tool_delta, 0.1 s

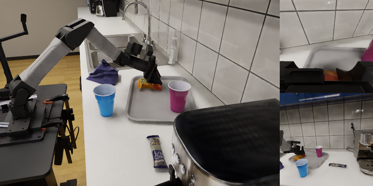R 100 482 962, 93 36 2, 1 2 -100, 73. Camera 524, 0 50 86, 100 0 0

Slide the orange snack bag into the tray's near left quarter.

R499503489499495499501
